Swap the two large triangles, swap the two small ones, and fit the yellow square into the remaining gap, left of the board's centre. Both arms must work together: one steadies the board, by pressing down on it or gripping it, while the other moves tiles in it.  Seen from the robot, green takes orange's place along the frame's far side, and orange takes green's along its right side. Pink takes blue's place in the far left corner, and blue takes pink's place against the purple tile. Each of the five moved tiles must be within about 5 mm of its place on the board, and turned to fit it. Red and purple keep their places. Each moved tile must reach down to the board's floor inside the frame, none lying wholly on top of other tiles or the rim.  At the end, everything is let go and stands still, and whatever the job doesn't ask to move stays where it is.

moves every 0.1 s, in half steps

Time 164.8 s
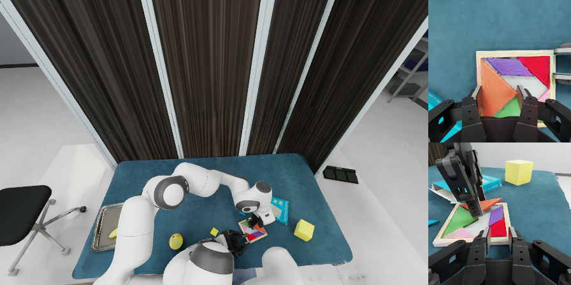C546 R545764324588535531533500406026e496632258 L561764341504599483407498465046e456645332

R468556495493498516500 L504504506
R468556495493498516500 L502502506
R468556495493498516500 L502502506
R468556495493498516500 L502500506
R468556495493498516500 L502500506
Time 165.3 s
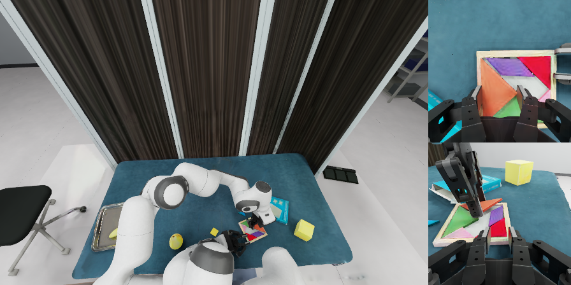C546 R545764324588535531533500406026e496632258 L561765341504598483407498464046e456646332

R468556495493498516500 L502500504500500498514
R468556495493498516500 L502500500500500498512
R468556495493498516500 L502500500500500498512
R468556495493498516500
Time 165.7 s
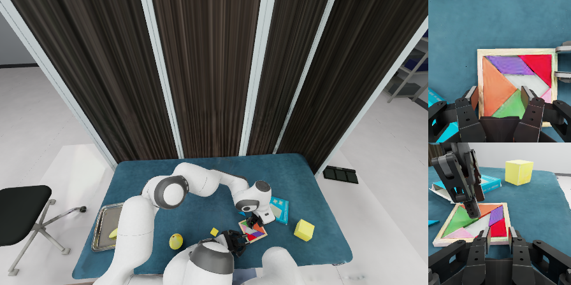C546 R545764324588535531533500406026e496632258 L561765342505598482407498464059e455646332

R468556495493498516500 L502482494
R468556495493498516500 L502464492
R468556495493498516500 L496446498502494500500
R468556495493498516500 L486432505504486504500
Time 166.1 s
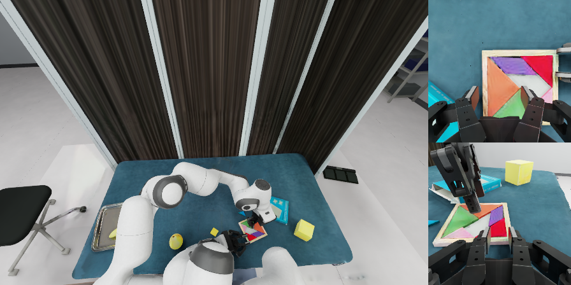C546 R545764324588535531533500406026e496632258 L562762342507598482407500463058e454646332

R468556495493498516500 L461428526508466510500
R468556495493498516500 L440424543513448517500
R468556495493498516500 L434440545515446519500
R468556495493498516500 L432456533515450519500
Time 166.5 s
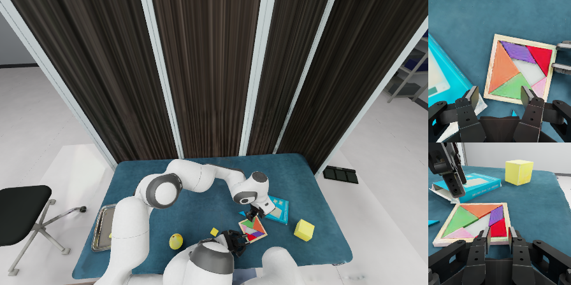C546 R545764324588535531533500406026e496632258 L559754350508599485417498444058e451641331

R468556495493498516500 L435472521513456519500
R468556495493498516500 L439484515513458517500
R468556495493498516500 L433502525515448517500
R468556495493498516500 L426516539517438517500
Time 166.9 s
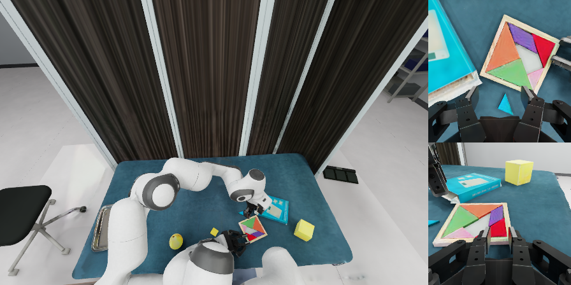C546 R545764324588535531533500406026e496632258 L552753355505599490432496427058e449637328

R468556495493498516500 L426532541517438515500
R468556495493498516500 L432544539519444513500
R468556495493498516500 L451540526518460511500
R468556495493498516500 L465532513518474509500
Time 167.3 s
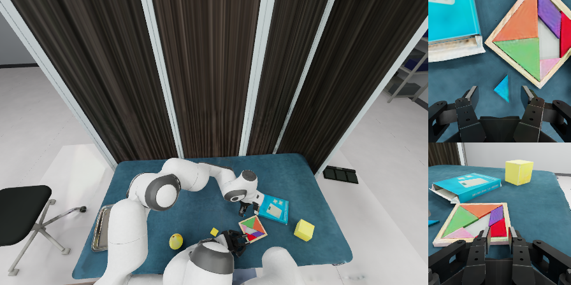C546 R545764324588535531533500406026e496632258 L544761362503600493453495412058e450636328

R468556495493498516500 L480512503516486509500
R468556495493498516500 L488498497514492507500
R468556495493498516500 L492488498514496505500
R468556495493498516500 L492486500514498505500
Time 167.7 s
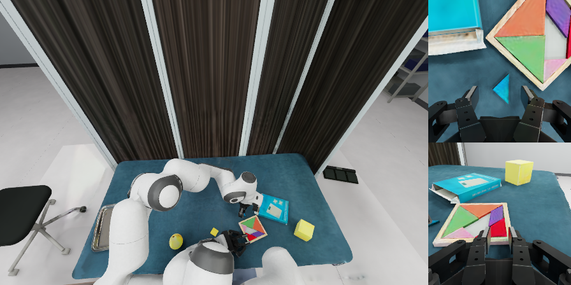C546 R545764324588535531533500406026e496632258 L544764362502600494457496410058e451636328

R468556495493498516500 L490486502514498505500
R468556495493498516500 L488488499512498505500
R468556495493498516500 L488488499512498505500
R468556495493498516500 L488488499508498504500
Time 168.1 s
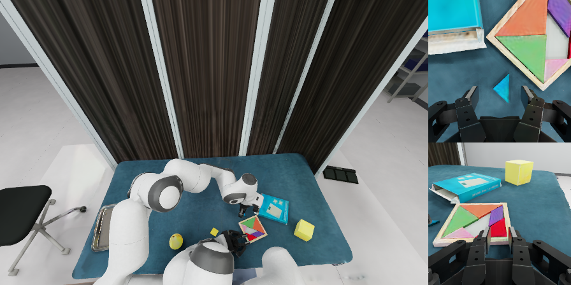C546 R545764324588535531533500406026e496632258 L543763362501600498458498409058e451635327

R468556495493498516500 L490488500506500504500
R468556495493498516500 L494492502
R468556495493498516500
R468556495493498516500 L500504500
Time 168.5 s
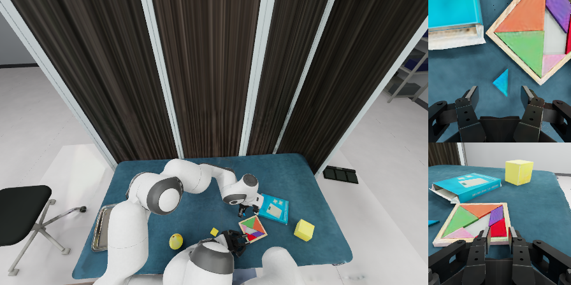C546 R545764324588535531533500406026e496632258 L542761362499600501458501409058e452632325

R468556495493498516500 L502508500
R468556495493498516500 L502508498
R468556495493498516500 L504506498
R468556495493498516500 L506506498
R468556495493498516500 L506506498
R468556495493498516500 L506506498
R468556495493498516500 L506506498
R468556495493498516500 L506506498
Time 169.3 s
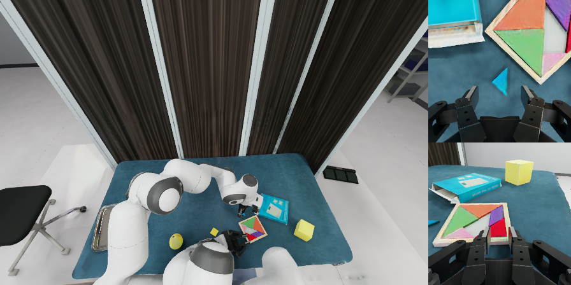C546 R545764324588535531533500406026e496632258 L541762362499600500458500409058e452632325

R468556495493498516500 L506504498
R468556495493498516500 L506502500
R468556495493498516500 L506498502
R468556495493498516500 L506496504
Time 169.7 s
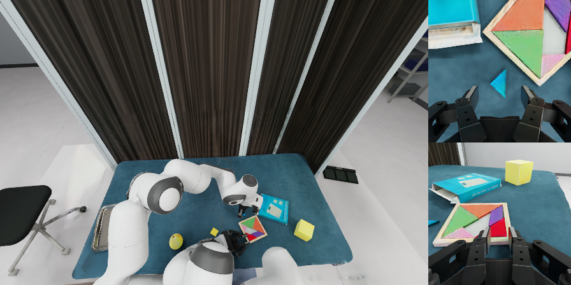C546 R545764324588535531533500406026e496632258 L542762361499600500458499409058e452633325

R468556495493498516500 L506496504
R468556495493498516500 L504496502
R468556495493498516500
R468556495493498516500
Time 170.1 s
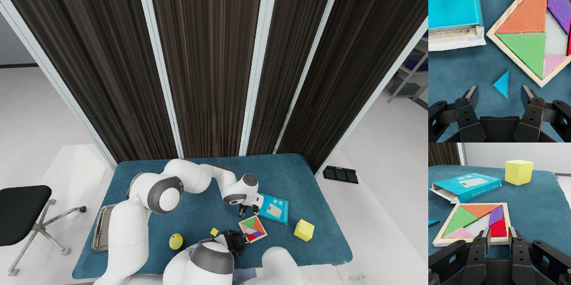C546 R545764324588535531533500406026e496632258 L543762362500600500458500409058e452633325

R468556495493498516500
R468556495493498516500
R468556495493498516500 L498508500500502500479
R468556495493498516500 L500514500500502500479
R468556495493498516500 L500516500500504500481
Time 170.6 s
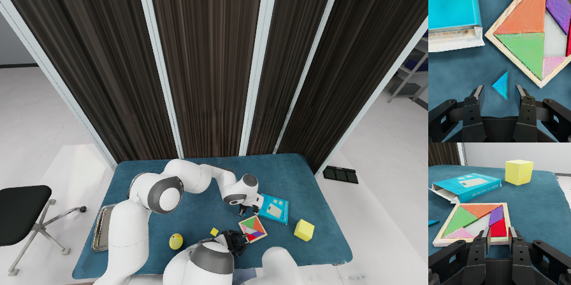C546 R545764324588535531533500406026e496632258 L543763361500600499457499410040e452634326

R468556495493498516500 L500514502500502500495
R468556495493498516500 L500510504
R468556495493498516500 L500512506
R468556495493498516500 L500514508
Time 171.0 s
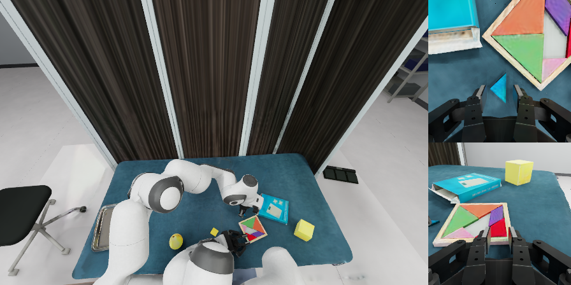C546 R545764324588535531533500406026e496632258 L543764361500600498457498410037e452635326

R468556495493498516500 L498514508
R468556495493498516500 L498514508
R468556495493498516500 L498514508
R468556495493498516500 L500512508
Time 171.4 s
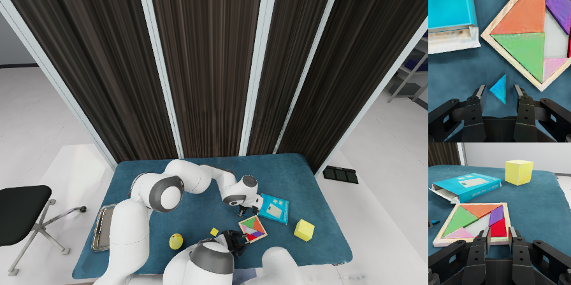C546 R545764324588535531533500406026e496632258 L543765361500600498457498410037e452636327

R468556495493498516500 L500512508
R468556495493498516500 L502510508
R468556495493498516500 L502508508
R468556495493498516500 L502506508
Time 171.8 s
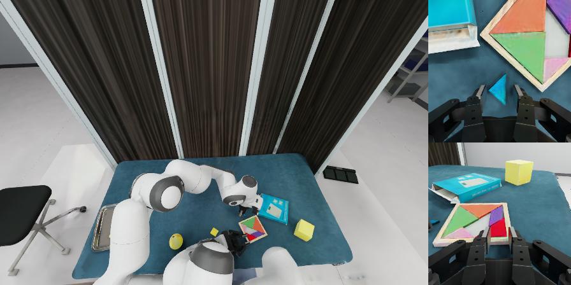C546 R545764324588535531533500406026e496632258 L543766361500600497457498410037e452636327

R468556495493498516500 L502506508
R468556495493498516500 L502504508
R468556495493498516500 L502504506
R468556495493498516500 L502502504
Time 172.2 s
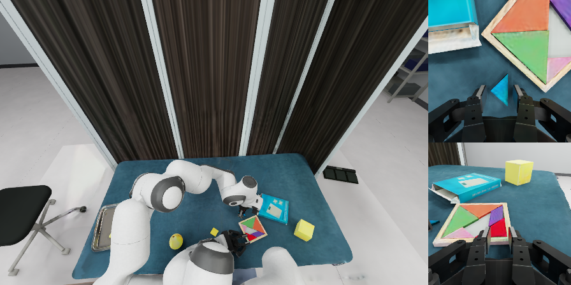C546 R545764324588535531533500406026e496632258 L543767361500600499456499410037e453637327

R468556495493498516500
R468556495493498516500
R468556495493498516500 L498496502
R468556495493498516500 L498496502
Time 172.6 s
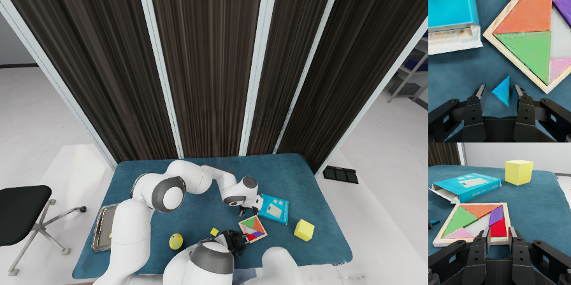C546 R545764324588535531533500406026e496632258 L543767362500600499456499410037e453637327

R468556495493498516500 L496496500
R468556495493498516500 L496498500
R468556495493498516500 L496498500
R468556495493498516500 L496498500
R468556495493498516500 L496498500
R468556495493498516500 L496498500
R468556495493498516500 L496498500
R468556495493498516500 L498496500
R468556495493498516500 L498496498
R468556495493498516500 L498496498
R468556495493498516500 L498496498
R468556495493498516500 L498496498
R468556495493498516500 L498496498
R468556495493498516500 L498498498
R468556495493498516500
R468556495493498516500 L498500498
R468556495493498516500 L496500496
R468556495493498516500 L496500496
R468556495493498516500 L498500498500500500470
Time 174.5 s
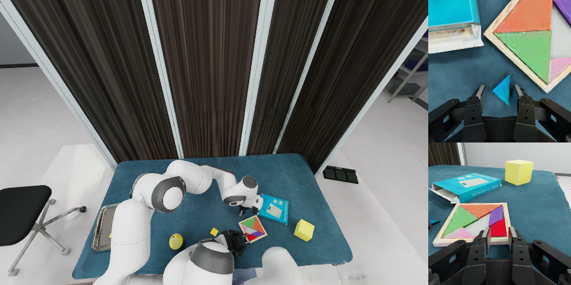C546 R545764324588535531533500406026e496632258 L543767362500600500457500410036e453636327

R468556495493498516500 L502500500500500500470
R468556495493498516500 L502500502500500500472
R468556495493498516500 L502500502500500500485
R468556495493498516500 L502500500500500500485
R468556495493498516500 L502500500500500500485
R468556495493498516500 L502484500
R468556495493498516500 L502468500
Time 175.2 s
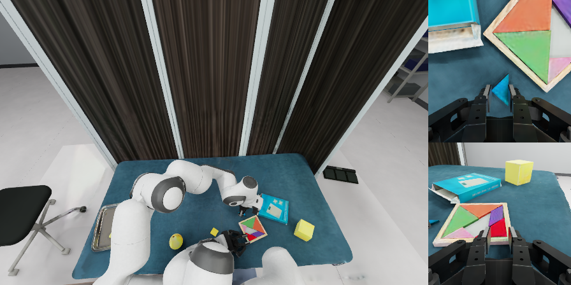C546 R545764324588535531533500406026e496632258 L543766362500600500456500410023e453636327

R468556495493498516500 L507458488498490504490
R468556495493498516500 L507454474496478508490
R468556495493498516500 L512458448493458516490
R468556495493498516500 L517464429493444520490
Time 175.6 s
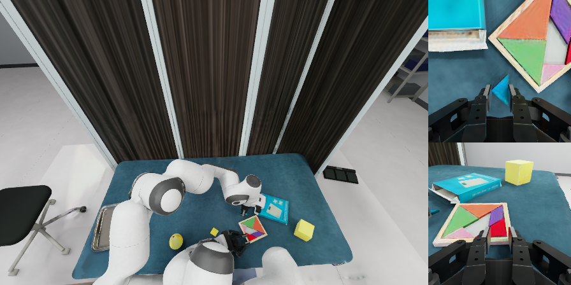C546 R545764324588535531533500406026e496632258 L544761360496600500468499405023e455633324

R468556495493498516500 L524476417495436524490
R468556495493498516500 L528484411495432526490
R468556495493498516500 L528492413497432528490
R468556495493498516500 L527500423499430528490
